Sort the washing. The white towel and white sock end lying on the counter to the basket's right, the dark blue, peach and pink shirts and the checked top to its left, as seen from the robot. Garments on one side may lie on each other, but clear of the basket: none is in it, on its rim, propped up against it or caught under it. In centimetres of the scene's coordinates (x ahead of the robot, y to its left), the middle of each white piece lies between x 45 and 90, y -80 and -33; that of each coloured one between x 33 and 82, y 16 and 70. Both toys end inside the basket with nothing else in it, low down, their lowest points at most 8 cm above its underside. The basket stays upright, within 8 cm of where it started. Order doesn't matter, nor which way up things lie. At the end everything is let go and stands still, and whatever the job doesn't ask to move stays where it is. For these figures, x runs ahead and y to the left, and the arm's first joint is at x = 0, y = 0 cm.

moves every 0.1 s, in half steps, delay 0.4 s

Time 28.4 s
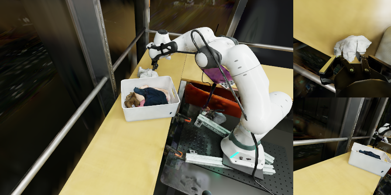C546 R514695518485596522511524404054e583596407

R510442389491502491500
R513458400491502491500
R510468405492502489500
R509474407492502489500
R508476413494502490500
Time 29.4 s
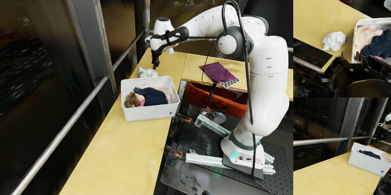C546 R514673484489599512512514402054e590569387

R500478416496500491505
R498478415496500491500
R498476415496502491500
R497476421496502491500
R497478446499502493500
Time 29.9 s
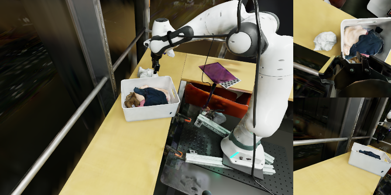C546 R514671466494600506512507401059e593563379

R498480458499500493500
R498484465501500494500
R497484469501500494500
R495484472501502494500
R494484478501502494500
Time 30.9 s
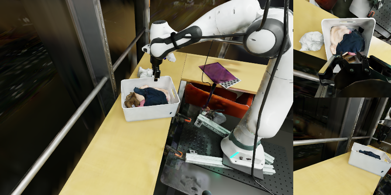C546 R514668444498600499512499401059e598558370

R492486498
R491486504
R492486507
R491486509
R491488509
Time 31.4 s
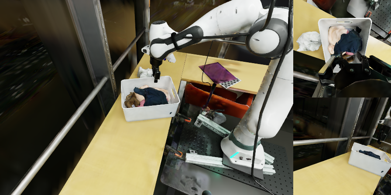C546 R514667441499600498512498401059e599557369

R491488509
R491490509
R493494510
R495498509
R498502508
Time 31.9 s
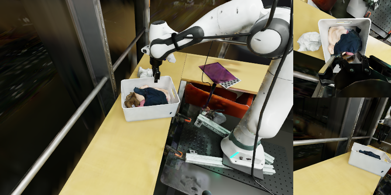C546 R514667441500600499512499401059e599557369

R499506506
R497506505
R496506503
R496506503
R497504501
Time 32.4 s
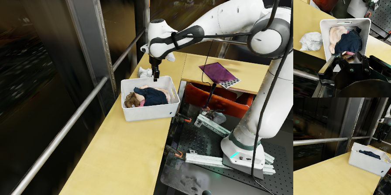C546 R514665442500600500511500401059e599557369

hold
hold
hold
hold
R503528504500494500500
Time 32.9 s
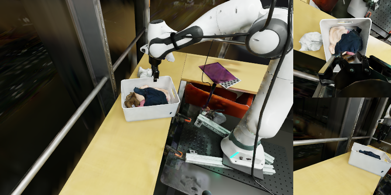C546 R513666442501600500511500401059e598558370

R504558505500490500500
R505570507500488500500
R504590509501486503500
R506598510501484503500
R505586507503484504500
R504588505503488504500
R504590502503490504500
R504580500503490504500
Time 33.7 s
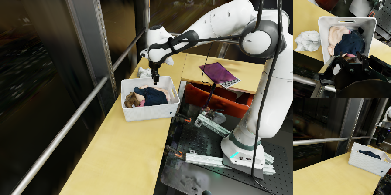C546 R514677444502600499517499401059e594560373

R504580500503492504500
R504574500503494504500
R504568500
R503558499
R503548499
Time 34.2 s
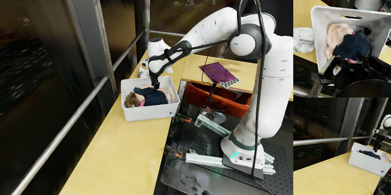C546 R514693444502600499522499403059e589565378

R503538499
R503532499
R504526500
R504524500
R506524501
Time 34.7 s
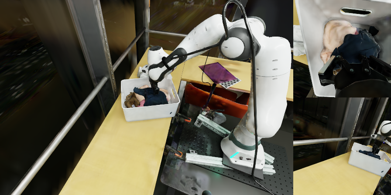C546 R514704444502600499523499403059e585569381

R507528499
R507532499
R507530499501498503460
R509528500501498503460
R509526500501498503460
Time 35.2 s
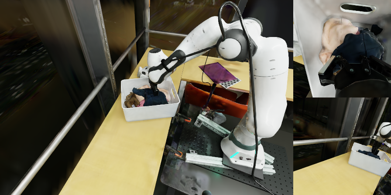C546 R513706444501600500523499403059e584570382

R509524500501498503460
R510524499500498500460
R510522499502498501460
R510522499502498501460
R510522499
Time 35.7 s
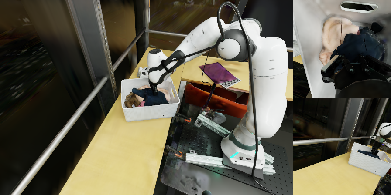C546 R513707444501600500523500403042e584570383

R510520499
R510520499
R510518499
R510518499
R510518499
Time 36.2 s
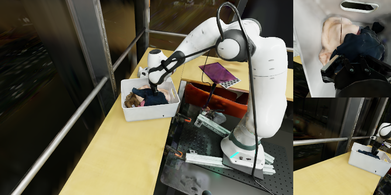C546 R513707444501600500523500403042e584570382

R510518499
R510518499
R510518499
R510518499
R510518499
R510518499
R505492498
R503466499
R501426498
R501388498
R500350496
R503328490500500500460
R503322481500500500468
R504322472500500500468
R500326466500500500468
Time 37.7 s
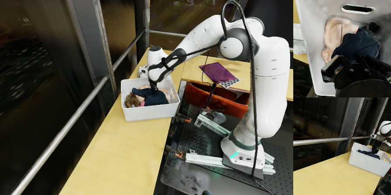C546 R512695445500600500524500403032e588566379

R497330460
R493332458
R490334456
R494380465
R499426477
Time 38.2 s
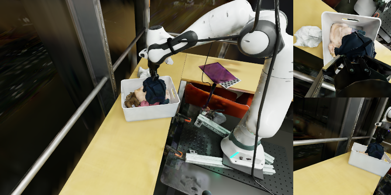C546 R511668443500600500525500403031e596559371

R503466486
R506488489
R503492490
R502492492
R502492492
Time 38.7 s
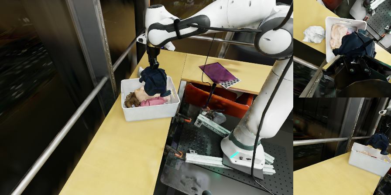C546 R510648439499600500525500403031e602555366

R501490494
R502490496
R503490499
R504492502
R504496502
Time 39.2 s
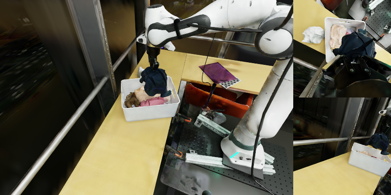C546 R510648438500600500524500403031e602555365

hold
hold
hold
hold
hold
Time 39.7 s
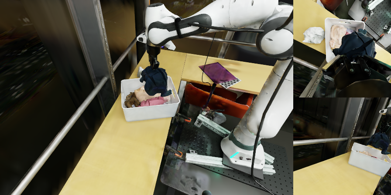C546 R510647438500600500523500403031e602555365

R488502471
R476502444
R467502423
R465502408
R468502403
R473500408
R474500409
R473500411
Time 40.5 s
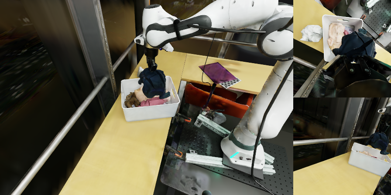C546 R505647429500600500524500403031e602555363

R474502413
R472502412
R472502412
R471502414
R471502414
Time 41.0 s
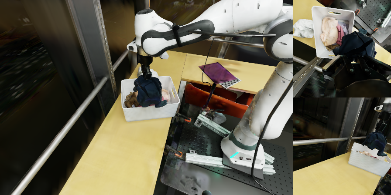C546 R498647412501600499524499403031e602554359

R469502415
R470502418
R468506417
R466508416
R463510416
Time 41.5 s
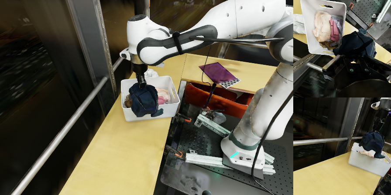C546 R492647395501600499524499403031e601554356

R461518417
R456524417
R452528421
R449534422
R446536423
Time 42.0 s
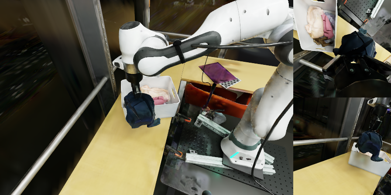C546 R487647378501600500524500403031e600554354

R443536424
R443542424
R443546424
R444548427
R444552427
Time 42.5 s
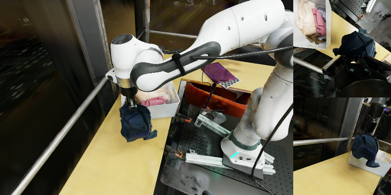C546 R481652362502600501524500403031e596555352

R444556427
R446556428
R446560428
R446562428
R446560428
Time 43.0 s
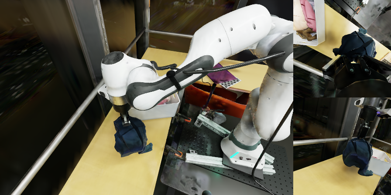C546 R475660348502600501524501403031e589558351

R446562428
R446564428
R448564428
R449570431
R450574432
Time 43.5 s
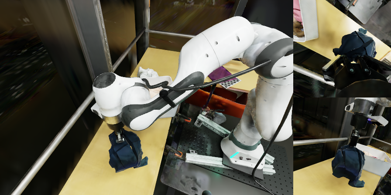C546 R469670335502600502525501403031e580563350

R451574435
R453580440
R454584443
R455586448
R459592458
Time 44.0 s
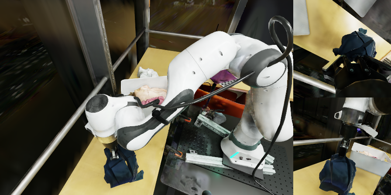C546 R464682322502600502525501403031e571570347

R462596466
R465596472
R468598476
R470598479
R472592480
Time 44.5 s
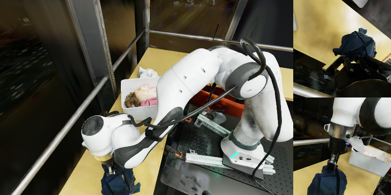C546 R460697313502600501525501403031e562579344

R475574484
R475562487
R477552488
R478548490
R480544491
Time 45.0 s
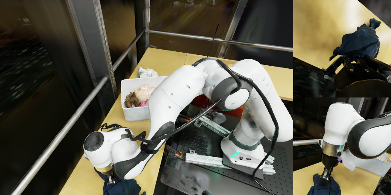C546 R459714310502600501525501403031e556588342

R481538492
R483534493
R485534494
R485534494
R485536494
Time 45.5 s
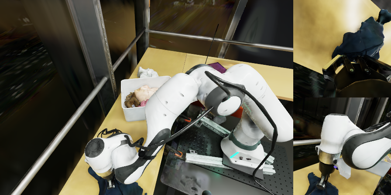C546 R457721308502600501525501403031e553593341

R485534494
R487528495498502504522
R488524496498502504522
R490522497496502503522
R490522497496504503516
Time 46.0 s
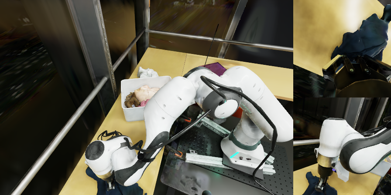C546 R457723308501600501525501403031e552595341

R488518496496504503507
R488514498
R490512497
R494508499
R498504499
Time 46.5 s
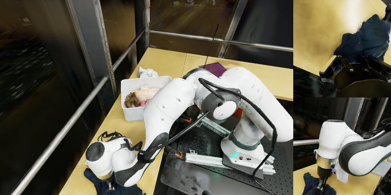C546 R456725307501600501525501403053e551597341

hold
hold
hold
hold
hold
